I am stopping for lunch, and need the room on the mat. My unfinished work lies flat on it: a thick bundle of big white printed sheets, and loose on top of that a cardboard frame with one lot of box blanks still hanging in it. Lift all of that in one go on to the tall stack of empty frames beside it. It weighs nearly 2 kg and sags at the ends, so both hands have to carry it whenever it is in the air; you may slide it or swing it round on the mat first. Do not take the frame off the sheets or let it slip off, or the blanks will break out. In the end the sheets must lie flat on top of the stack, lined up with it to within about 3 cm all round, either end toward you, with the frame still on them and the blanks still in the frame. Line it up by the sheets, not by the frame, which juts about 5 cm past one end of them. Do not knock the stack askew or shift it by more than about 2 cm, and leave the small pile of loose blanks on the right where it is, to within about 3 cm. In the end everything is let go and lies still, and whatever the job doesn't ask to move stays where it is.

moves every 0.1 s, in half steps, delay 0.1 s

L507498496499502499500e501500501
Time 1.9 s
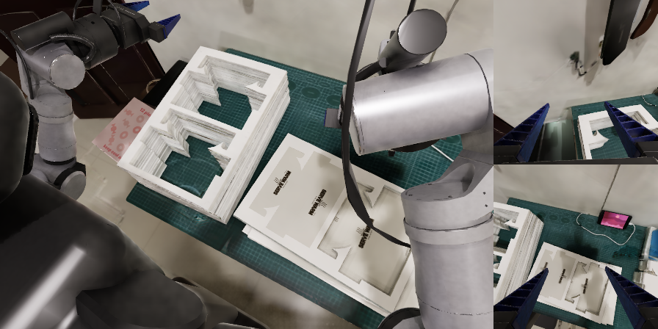C563 R537625327510584553598501479104e532594237 L432621415558527577580500440103e367643320

L527494486497506494500e504498504
L556486470493512487500e507496510
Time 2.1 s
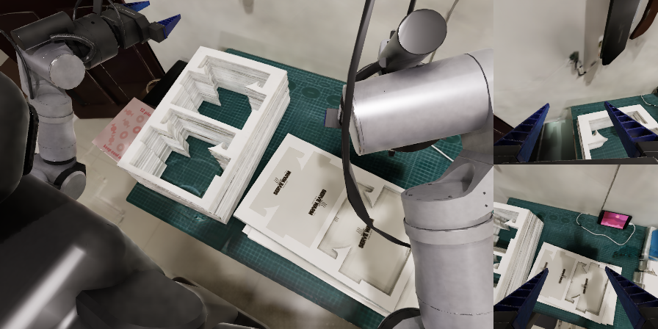C563 R537625327510584553598501479104e532594237 L434621414559527576579497439103e367643320

L583480454489518483500e512492516
L603474438485522481500e516490520
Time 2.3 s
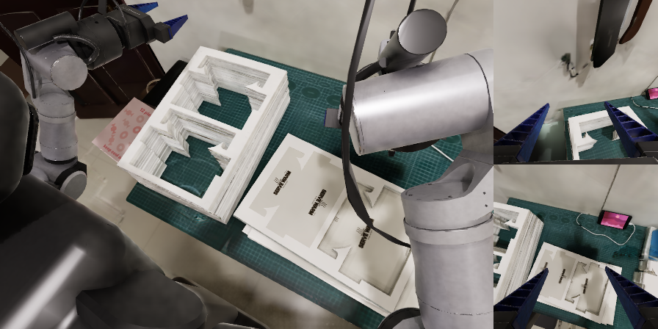C563 R537625327510584553598501479104e532594237 L440619410564526572576492436103e368643321

L618474416481526479500e520488525
L627474396477532478500e520486525
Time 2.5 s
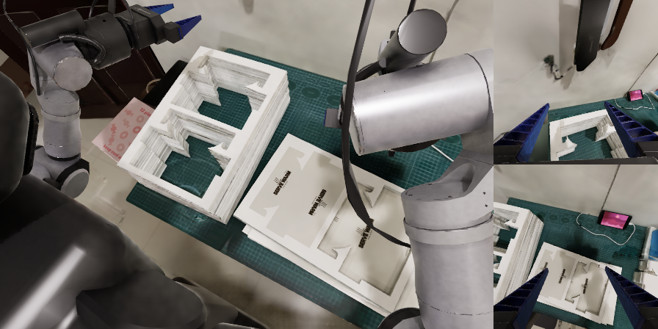C563 R537625327510584553598501479104e532594237 L455616401574525563568479429103e370641324

L628478376471536480500e523484528
L623482359468536483500e524482529
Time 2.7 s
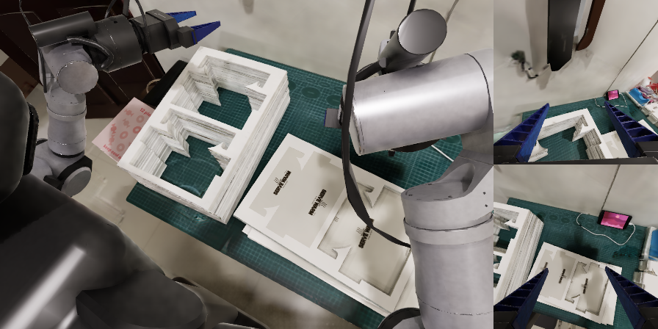C563 R537625327510584553598501479104e532594237 L468613388583525550556465425103e373640327

L617492340465538489500e524480529
L603500329462538494500e527478529
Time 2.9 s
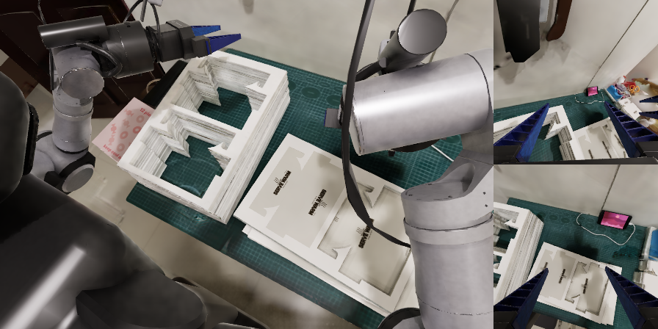C563 R537625327510584553598501479104e532594237 L481612371590526535543452424103e375638330

L585512321457538501500e527476529
L564526316457536510500e526474528
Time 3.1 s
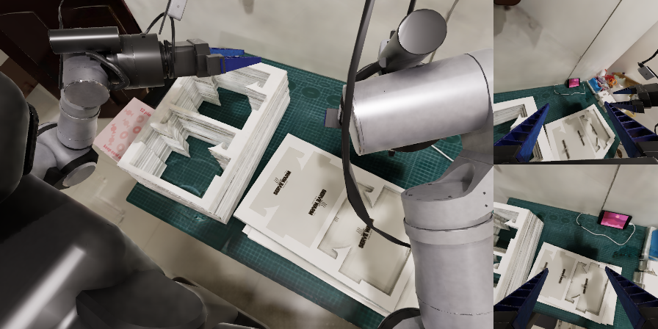C563 R537625327510584553598501479104e532594237 L490613352594529517532439427103e378635333

L544540321460532515500e526474528
L524550325462530521500e523474525
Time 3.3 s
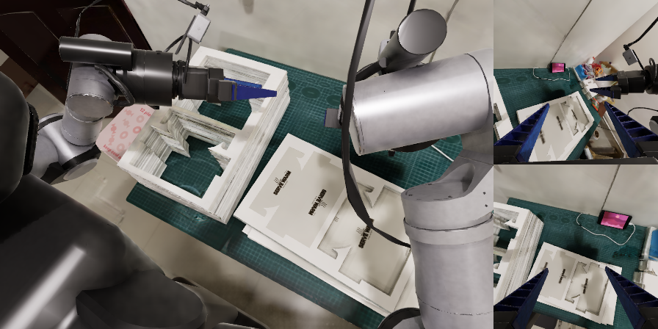C563 R537625327510584553598501479104e532594237 L495617333593536501528430435103e381633335

L502558337463526528500e525474524
L486564352465522533500e523472522
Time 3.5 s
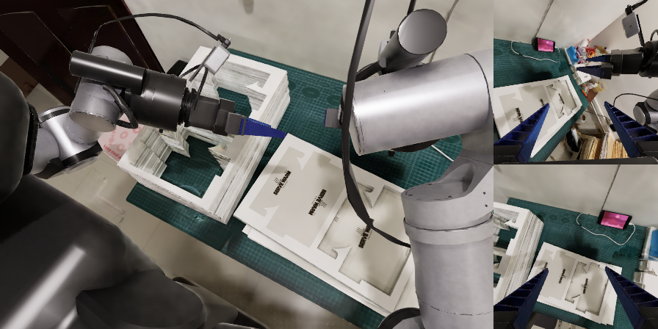C563 R537625327510584553598501479104e532594237 L495623316589544486529423443103e383630338

L473570370470518536500e519474521
L462572388476512536500e518476519
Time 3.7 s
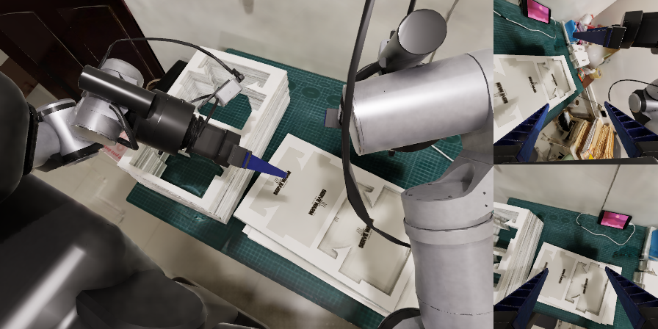C563 R537625327510584553598501479104e532594237 L493630302581552475536421451103e385627340

L457568406480508535500e515476516
L454562423485508533500e514478515
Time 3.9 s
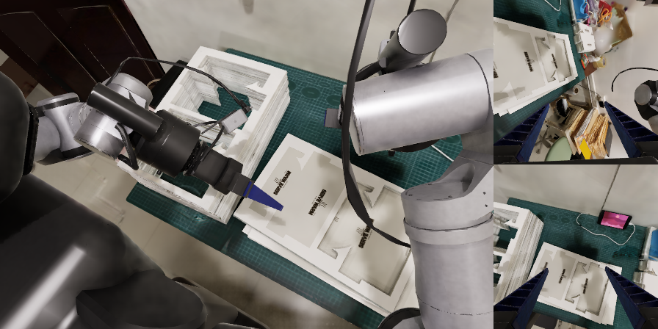C563 R537625327510584553598501479104e532594237 L489635294575558470543421455103e386626341

L456554440487506531500e512482510
L462546459491502525500e508486509
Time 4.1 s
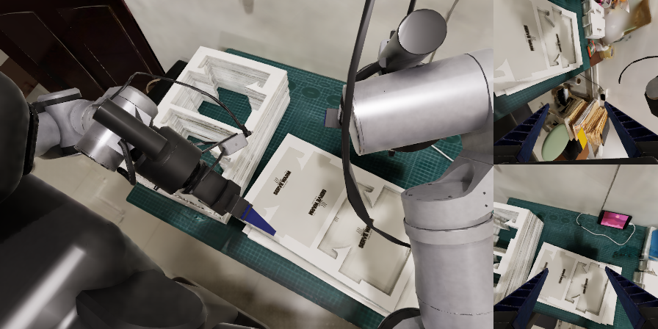C563 R537625327510584553598501479104e532594237 L485641286567565464550424459103e388624343

L470534473495500518500e507488507
L482520487498500510500e504492504
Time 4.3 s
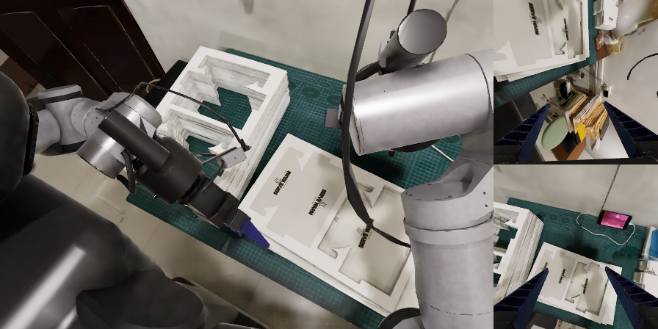C563 R537625327510584553598501479104e532594237 L481646282562569462557427461103e388622343

L492506494e503496500
L499502499
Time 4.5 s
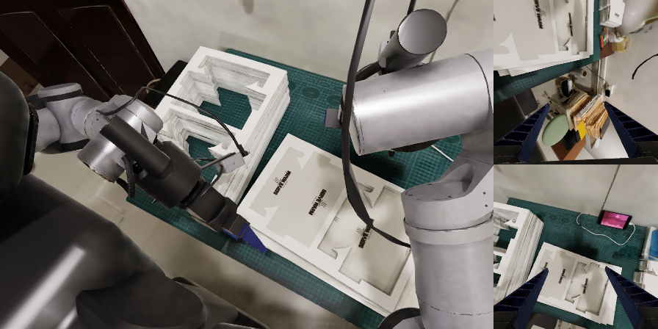C563 R537625327510584553598501479104e532594237 L480647281560570461559429461103e389622344

hold
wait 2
R533530494489508491479 L509514495
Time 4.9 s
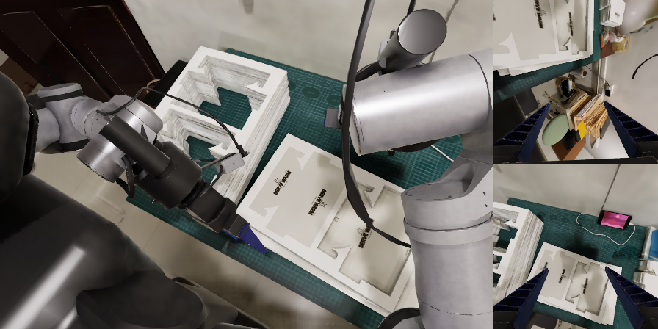C563 R537625327510584553598501479104e532594237 L479647281560570461559429461103e389622344

R567558487477516484479 L516528491
R576572482472518482469 L517536489497500500500
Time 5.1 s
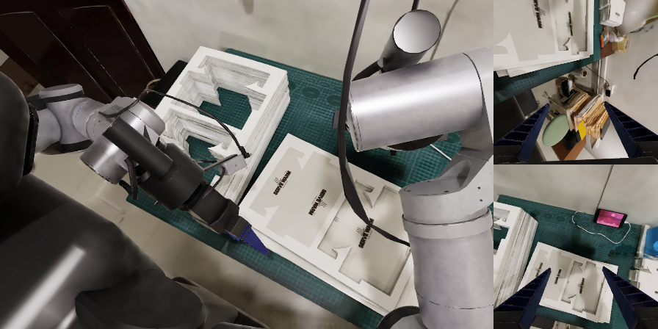C563 R544631326519587545596493473084e532594239 L481650280560570461558429461103e389623343

R576570485474518483478e503482527 L517536489
R574570483474518483469e503484533 L519538491499498499500
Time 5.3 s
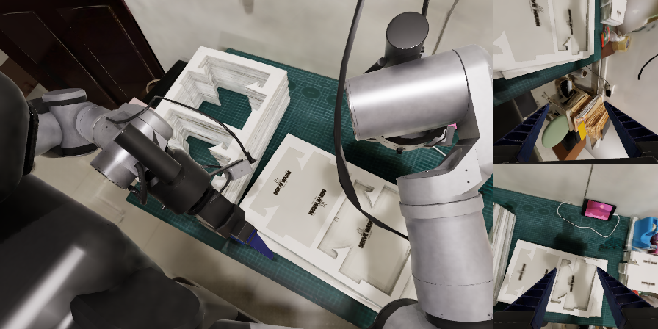C563 R550637324525589538594487469069e532593241 L483652279560570460558428461103e389624341

R581568482473520479478 L520536489
R576572485472520482469 L519538488e506500497
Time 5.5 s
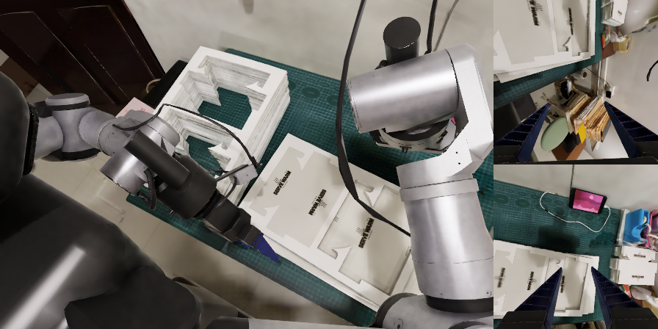C563 R559643323534590527590477465049e532592245 L485656278561569461557428462103e390626340

R574570483474520483478 L519536488499500499500e507498499
R571570483475518485472 L520538492
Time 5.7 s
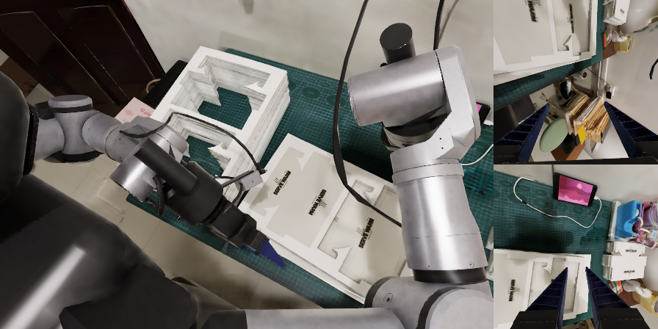C563 R567651321542589516586467461029e531594251 L487659277561569460557427462103e391626339

R567572484475516485482e482514560 L519538491499500499500
R553576489483512488487e482516549 L519540488
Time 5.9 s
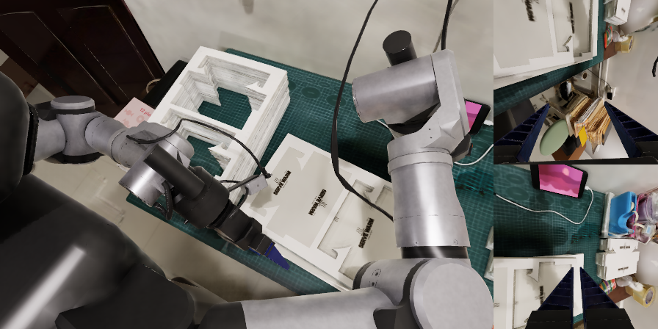C563 R574658320548588505581459459008e529597257 L489663276562568460556427462103e391627338

R543576490490508493500 L520542489497498500500
R530580491494504497500 L522542488e512500492
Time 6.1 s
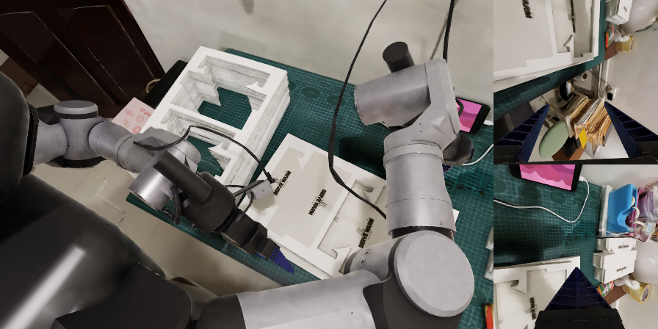C563 R580668319551586499578453458000e527599262 L492668274562567459556426463103e392628336

R523582495 L520544489499500499500e514498495
R519586494 L523542490
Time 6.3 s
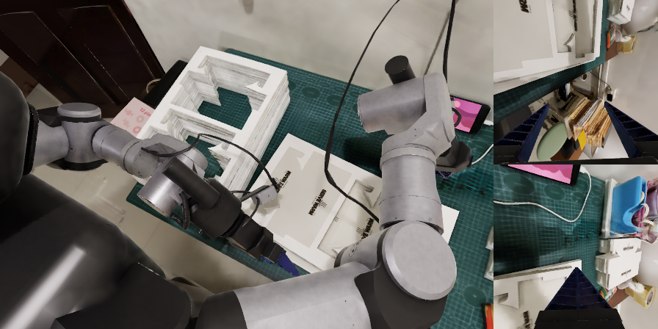C563 R583676319552585498577452458000e525603265 L494672273563566459555425463103e394628335

R519586491 L523544490499500499500
R512550492 L513526493
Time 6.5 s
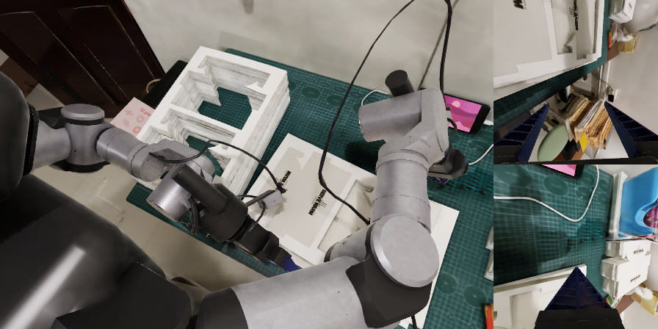C563 R585685319552585498577452458000e522605268 L497676271563565459554424463103e395629333

R505514493 L500512500
hold
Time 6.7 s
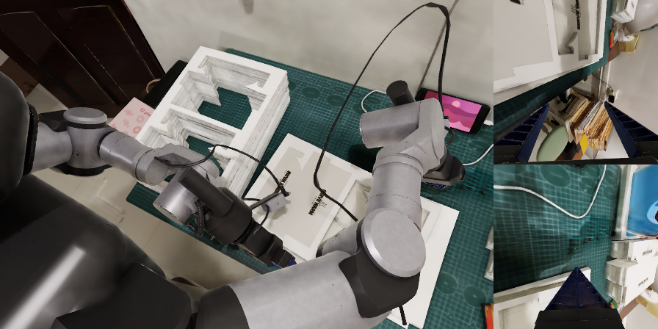C563 R585687318552586497577452458000e521607269 L497677271563566459555425464103e395629333

hold
hold
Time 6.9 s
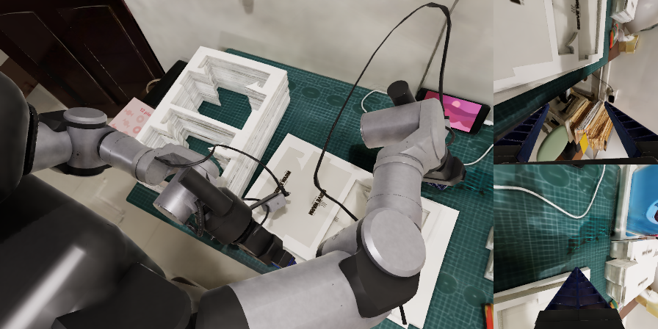C563 R585687318552586497577452458000e521607269 L497677271563566459555425464103e395629332

R499516499 L500518500
R497534497 L503534503
R495544491 L501542504
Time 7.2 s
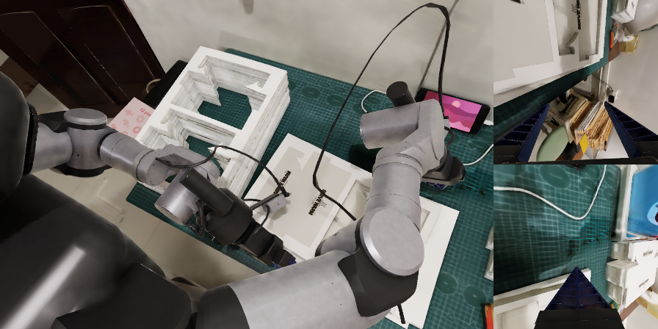C563 R585690318552585498577452458000e520608269 L497680272563565458554424464103e395630332

R496542487 L503538506
R491528481496502501500 L505526512e508490509
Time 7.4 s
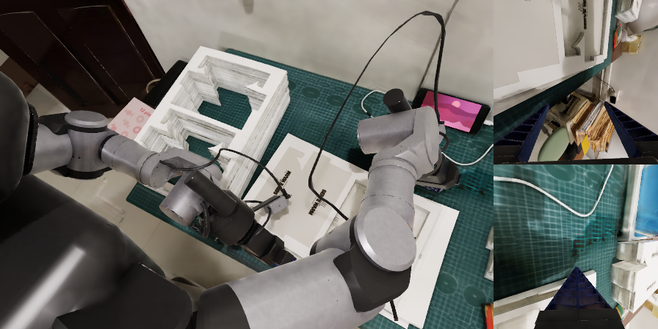C563 R585694318552585498577452458000e519609270 L498684272563565458554424464103e395630331

R488516475494504503500 L509514519e512480516
R487508477496504504500 L513506526
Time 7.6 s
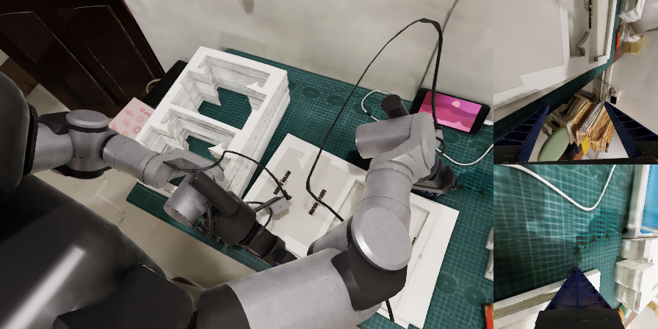C563 R583696316551586496577452458000e519610270 L499686273563565458555424465103e396629332

R486506473494504505500 L513504526
R488506473496504504500 L513500526
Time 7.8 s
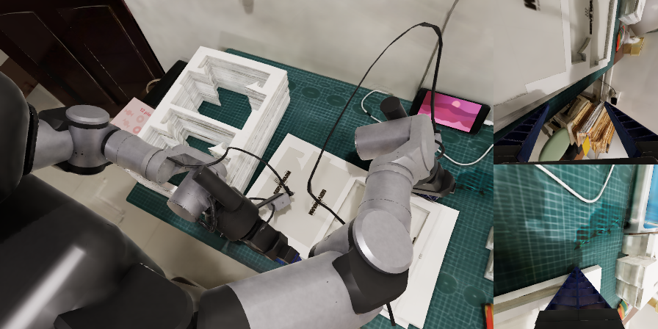C563 R582696313550586493577452458000e519610269 L500686275563565458555424464103e397628333

R491506470497506506500 L513500526
R496508460497508508500 L512500522503496500500
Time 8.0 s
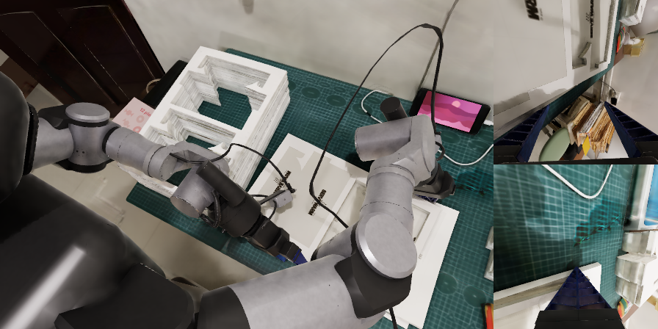C563 R582696312549587493577453457000e520610267 L500686276562565457555424465103e398627334

R499510455501508510500 L512500525504492499500
R500510453501510510500 L510500523504492499500e504488510
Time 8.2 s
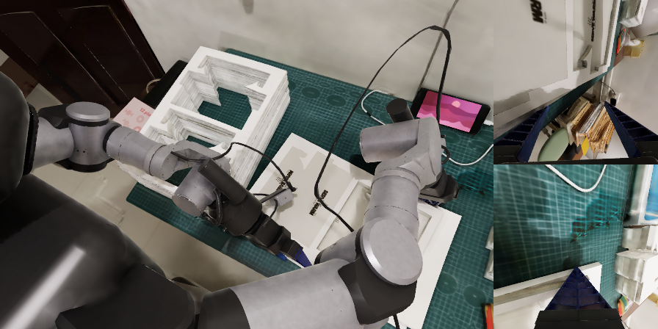C563 R583695309547588493577456455000e522610265 L501686278563566459556425466103e398626334

R500512453501510510500 L509500522504494499500e505486512
R499512466498506507500 L506500516
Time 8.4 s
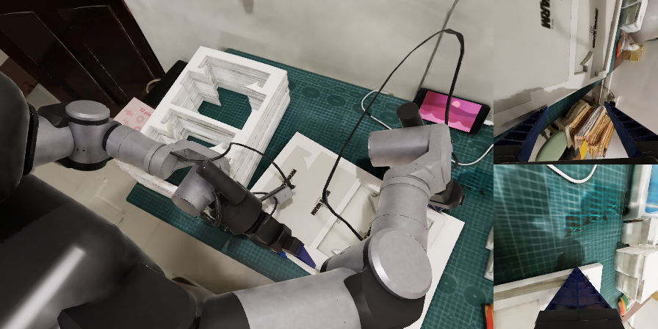C563 R583695306544590494577459452000e523609262 L501686279564566461557425467103e399626334

R495512477 L505498512
R493510487 L504498510
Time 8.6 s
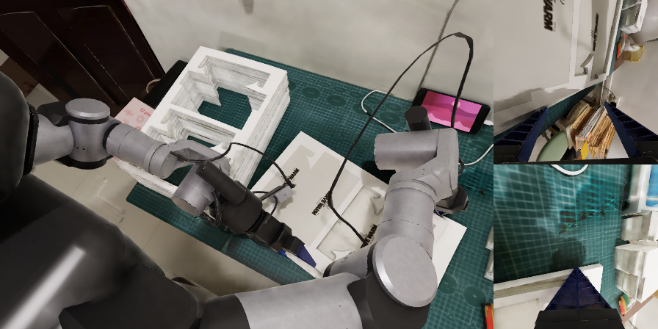C563 R584695305544590493577459452000e523609261 L502687279564566461557425467103e399625335

R493510487 L504498510
R493510487 L504498507
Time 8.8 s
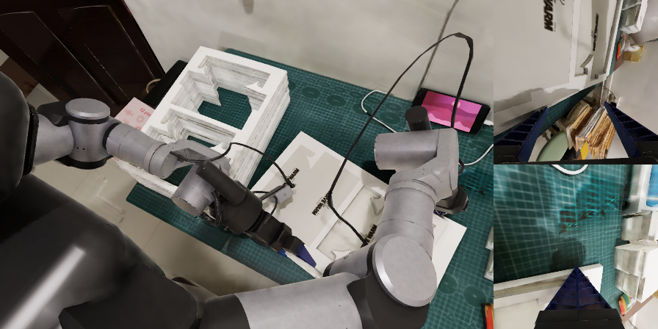C563 R584696305544590493577459452000e523609261 L502687279564566461557425467103e399625335

R493510487 L504498507
R493510487 L504498507
R492510488 L504498507
R492510488 L504498507
R492510488 L504498507
R492510488 L504498507
R492510488 L504498507
R492510488 L504498507
R492510488 L503498506
R492510488 L503498506
R496510463502510509500 L504498513501494501500
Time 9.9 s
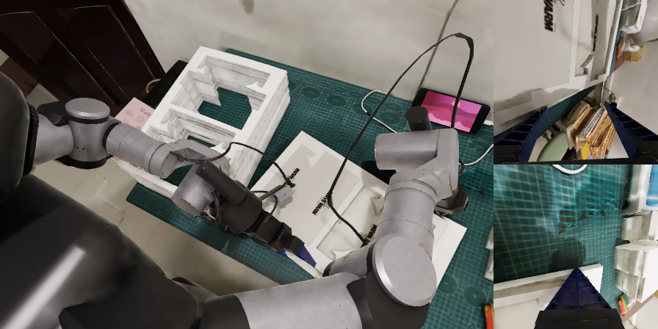C563 R584696305544590493577459452000e523609261 L502687280564566461557425466103e399625335

R500510438506516516500 L505498520503490503500
R502510419508520517500 L505498526503490503500
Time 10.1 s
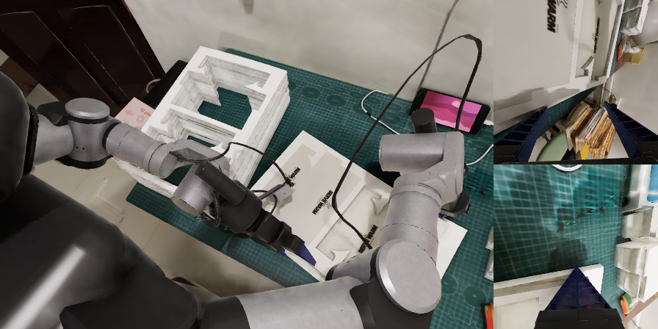C563 R584696302540591494577463448000e524608258 L502687281564567463559426467103e399625335

R496510422508522517500 L502498526503490503500
R489510426508522517500 L499498525504492504500
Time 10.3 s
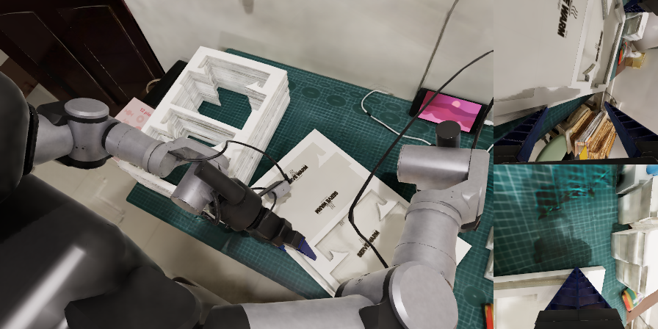C563 R585696293533594495574471439000e527607251 L502687284564569467562428469103e398625335

R484508427511522517500 L498498527504492507500e505484514
R482508427511524517500 L499498528504492507500e511478515
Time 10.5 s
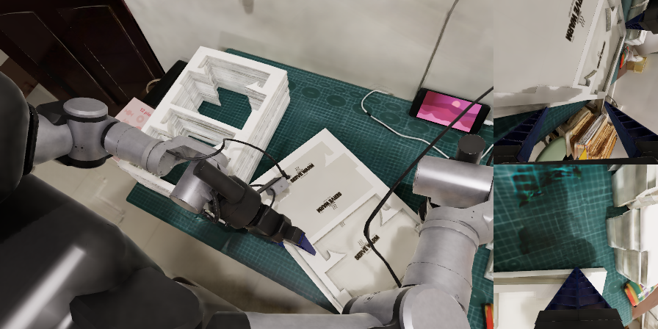C563 R583696287527596498570479432000e528606245 L501687287563571470565430471103e398624336

R480508428511526517500 L500500530507496507500
R477506431511526517500 L500500530505496509500
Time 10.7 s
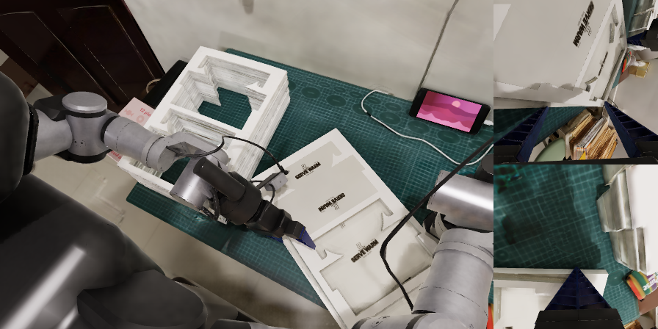C563 R582696280521598500565486425000e528605238 L501687290562574472567432470103e399622337

R476506433509526516500 L503502533504494507500
R474506434508526514500 L507500534503492506500
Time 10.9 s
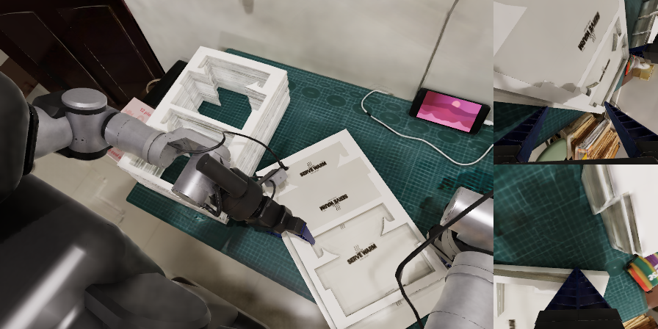C563 R580697276516599502560492420000e528604234 L501688292560576474569434470103e400621338

R471504437508526514500 L508500536503490506500
R467504438507526513500 L511500539501490504500
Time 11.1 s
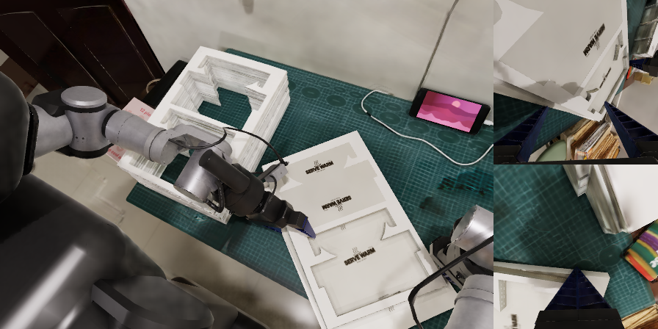C563 R577697268510599505550499413000e528603227 L501688296559578477572437472103e401620338

R466504439507528513500 L511498536501492504500e514478509
R463502442507528513500 L514498536501492504500e515478508
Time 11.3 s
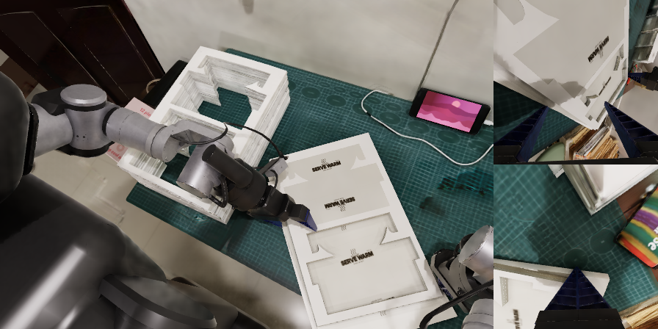C563 R573697262506600507540504409000e527601221 L502688300558579479574438474103e402618339

R461502443507528510500 L517498536503492503500
R458502449505526509500 L517500533501492501500
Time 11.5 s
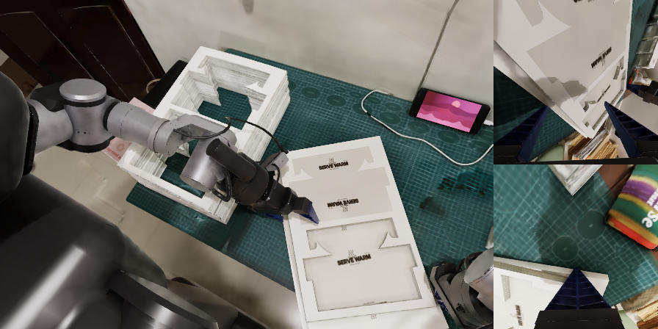C563 R571697258504600509533507406000e526600216 L503688303558579481575439475103e403617340

R454502450505526509500 L517498533500492500500
R449500454505526509500 L517496533499490499500
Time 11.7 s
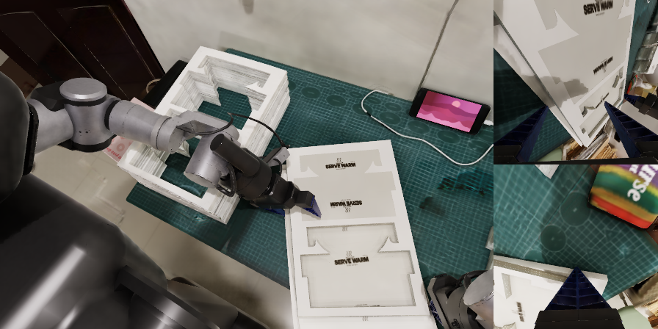C563 R565697252502599512520511403000e523597209 L505688308558580484577440478103e404616340

R448500455505524509500 L520496531499490496500
R446500460505522506500 L521494529497490494500
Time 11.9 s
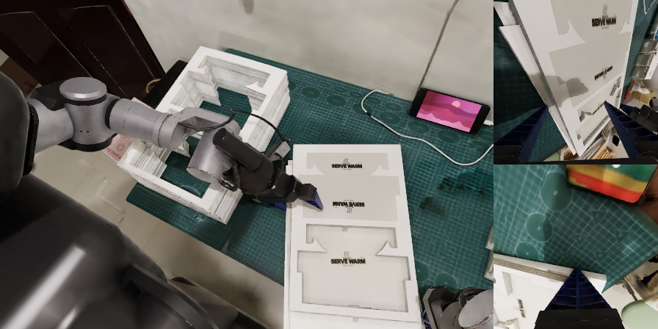C563 R562697249500599513512513402000e521595205 L506688311559580485577439480103e404616340

R445500464503520503500 L521494529498490491500e501492504
R440500468503518503500 L520494528496490490500e500494506
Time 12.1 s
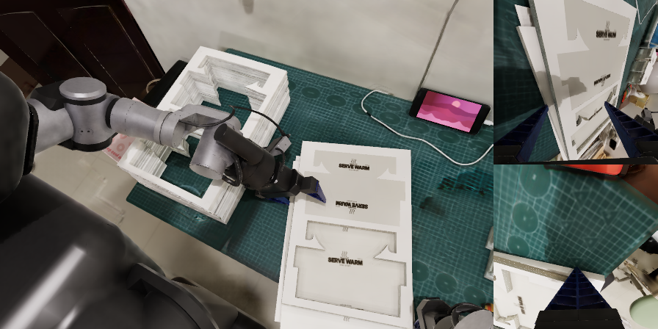C563 R555697244500599515502515401000e517592198 L509688315562577488576437484103e404616340

R439500472503516503500e461484452 L520496528498490491500
R436500475504516502500e457488453 L523496528498490491500
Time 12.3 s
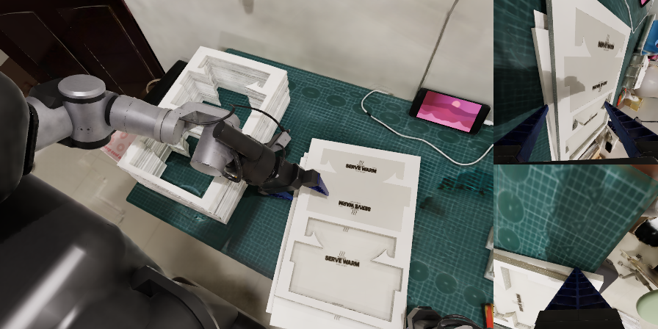C563 R550697241501599516495516401000e514590193 L511687318565575490574434487103e403615340

R436500480507518502500 L524496526498490491500
R433500486506516503500 L522498526497492494500
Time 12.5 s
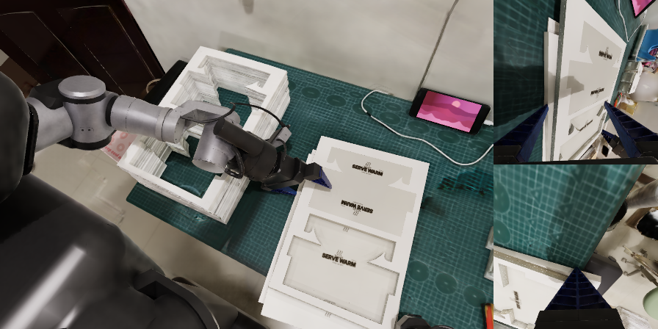C563 R544697239502598519488519403000e509588189 L513687322568573492573432489103e404616340

R433500489506514503500 L519498526496494496500
R432500497507512502500 L514498530
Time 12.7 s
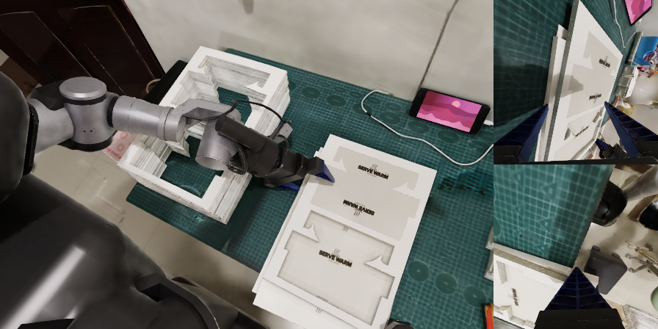C563 R539698238502598520484520403000e506587186 L515687324569572492572431491103e404616340

R432500500506512500500 L510496534499498499500
R430500507506510500500 L506496536
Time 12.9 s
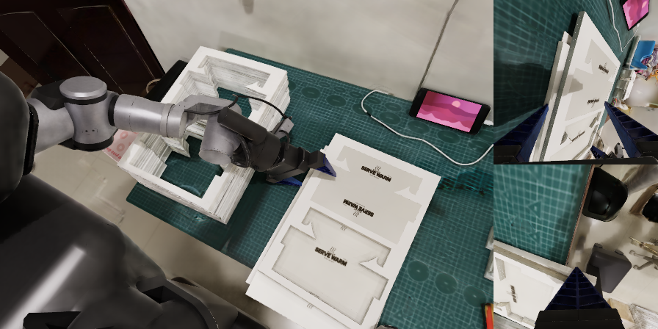C563 R531698237504598522478522405000e500586182 L516686329569572493571430492103e405615339

R432502511507508502500 L501498537500496500500e507482507
R466494501508508479514 L488498511501498507500e504478513
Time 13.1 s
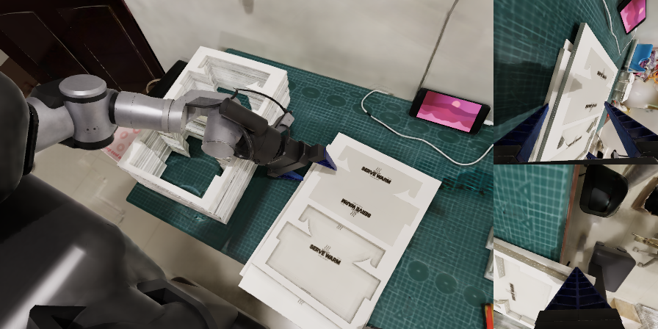C563 R526698237505597523475524406000e496586180 L517686332570571493571430493103e405614340

R499484490507510458514 L477498484502504514500
R512478489509512451524 L476494462499506514500
